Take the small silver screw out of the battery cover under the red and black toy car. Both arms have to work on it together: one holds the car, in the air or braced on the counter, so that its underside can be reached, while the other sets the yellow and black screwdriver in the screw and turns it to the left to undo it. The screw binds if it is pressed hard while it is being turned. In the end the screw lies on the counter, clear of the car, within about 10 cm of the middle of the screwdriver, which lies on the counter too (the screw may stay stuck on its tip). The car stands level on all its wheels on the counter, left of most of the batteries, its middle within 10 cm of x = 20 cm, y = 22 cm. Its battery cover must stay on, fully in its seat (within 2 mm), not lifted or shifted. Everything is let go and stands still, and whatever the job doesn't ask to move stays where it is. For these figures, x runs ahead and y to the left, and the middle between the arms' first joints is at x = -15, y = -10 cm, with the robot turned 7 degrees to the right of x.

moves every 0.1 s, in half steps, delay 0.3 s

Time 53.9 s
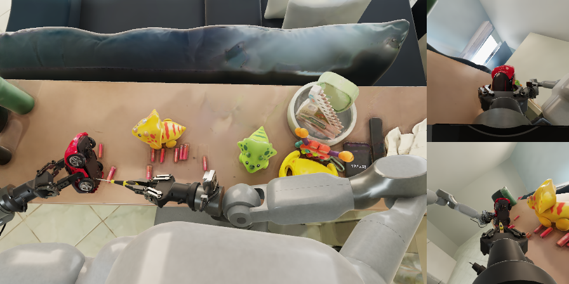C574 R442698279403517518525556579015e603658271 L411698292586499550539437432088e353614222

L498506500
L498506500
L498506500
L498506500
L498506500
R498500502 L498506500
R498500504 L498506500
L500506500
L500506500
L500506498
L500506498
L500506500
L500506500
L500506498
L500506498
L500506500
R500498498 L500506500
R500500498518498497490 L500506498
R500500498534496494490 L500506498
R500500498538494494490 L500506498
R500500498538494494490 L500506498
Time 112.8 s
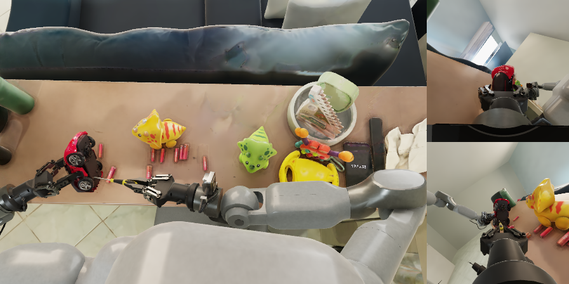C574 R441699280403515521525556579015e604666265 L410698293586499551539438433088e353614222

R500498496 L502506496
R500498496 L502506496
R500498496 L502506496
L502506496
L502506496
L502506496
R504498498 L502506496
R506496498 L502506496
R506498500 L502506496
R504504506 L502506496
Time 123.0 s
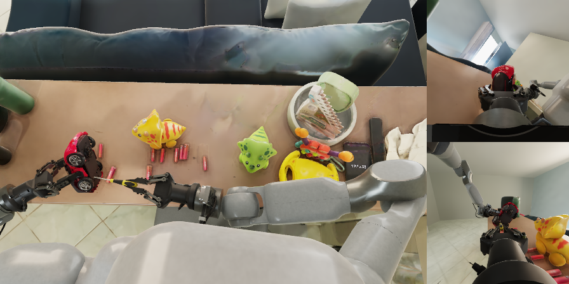C574 R441698279403513519519496598015e603661269 L410698293586499551539438432088e353615222

L502506496
L502506496
L502506496
L502506496
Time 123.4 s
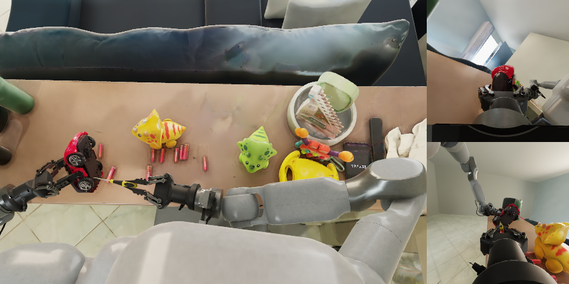C574 R441698279403513519517487598015e603661270 L410698293586499551539438432088e353615222

L502506496
L502506496
L502506496
R500498500508498497490 L502506496
R498496500516498497490 L502506496
R498498500520498497490 L502506496
R498498500520496497490 L502506496
R500498500510498497490 L502506496
L502506496
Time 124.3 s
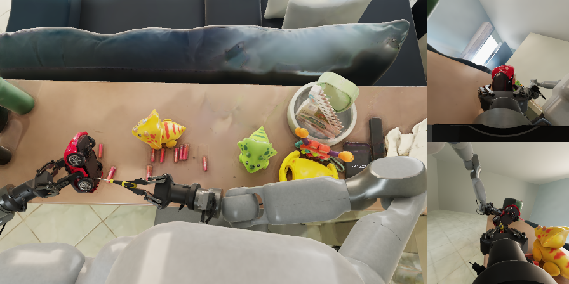C574 R441698278403513519516479596015e602660271 L410698293586499551539438432088e353615222

L502506496
L502506496
L502506496
L502506496
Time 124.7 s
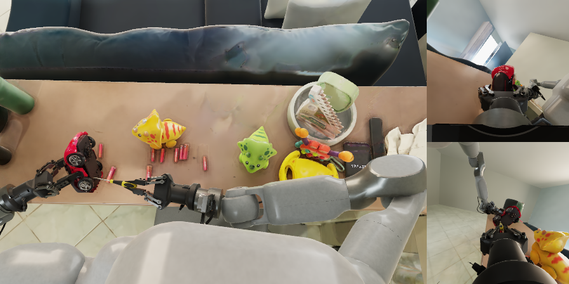C574 R441698278403513519515473595015e602659271 L410698293586499551539438432088e353615222

L502506496
L502506496
R498498500508498499490 L502506496
R498496500516496497490 L502506496
R498498500520496495490 L502506496
R498498500522496497490 L502506496
R498500500514498499490 L502506496
L502506496
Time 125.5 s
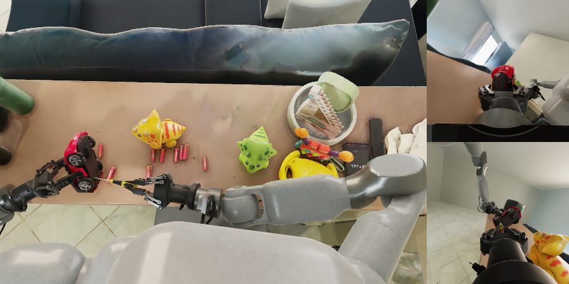C574 R441698278403514518513466593015e602659272 L410698293586499551539438432088e353615222

L502506496
L502506496
L502506496
L502506496
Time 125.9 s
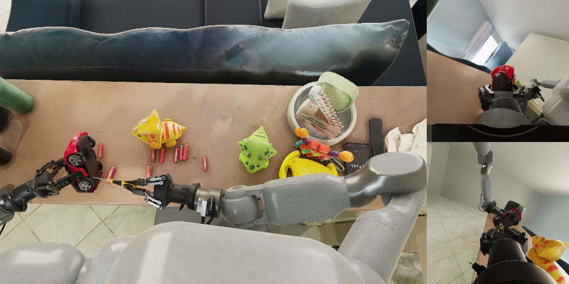C574 R441697278403513518511459591015e602658273 L410698293586499551539438432088e353615222

L502506496
L502506496
R500498500508498497490 L502506496
R500496498516498495490 L502506496
R500498498520496495490 L502506496
R498498498520496497490 L502506496
R500500502512498497490 L502506496
L502506496
L502506496
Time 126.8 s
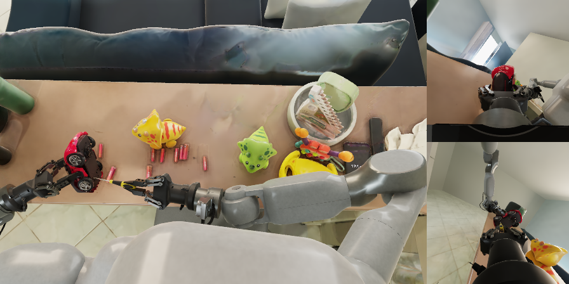C574 R441697278403514517508450586015e601657274 L410698293586499551539438432088e353615222

L502506496
L502506496
L502506496
L502506496
L502506496
L502506496
L502506496
R498500498508498497490 L502506496
R498498496516496497490 L502506496
R498498496520496497490 L502506496
R500498496520496495490 L502506496
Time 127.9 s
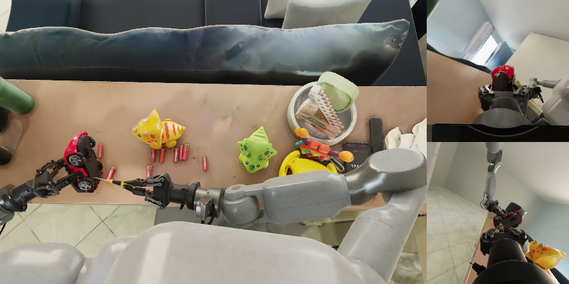C574 R441697278403514517507446584015e601656274 L410698293586499551539438432088e353615222

R500498498510496497490 L502506496
L502506496
L502506496
L502506496
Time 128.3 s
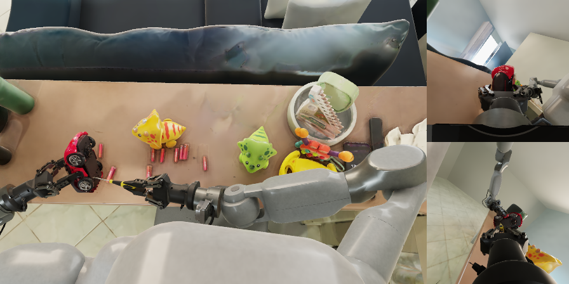C574 R441697278403515517503436576015e600655276 L410698293586499551539438432088e353615222

L502506496
L502506496
L502506496
L502506496
R498500498508498497490 L502506496
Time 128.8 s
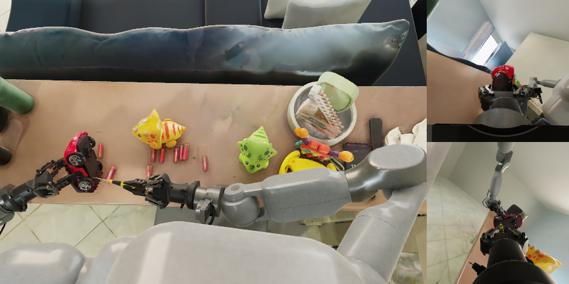C574 R440697278402515516503435576015e600654276 L410698293586499551539438432088e353615222

R498498496516498495490 L502506496
R498496496520496495490 L502506496
R498496498520494495490 L502506496
R498498500512496497490 L502506496
L502506496
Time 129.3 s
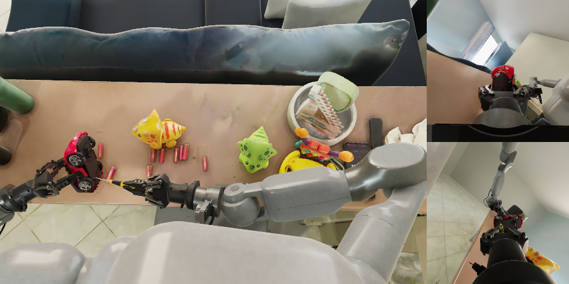C574 R440697277403516516500430572015e600653277 L410698293586499551539438432088e353615222

L502506496
L502506496
L502506496
L502506496
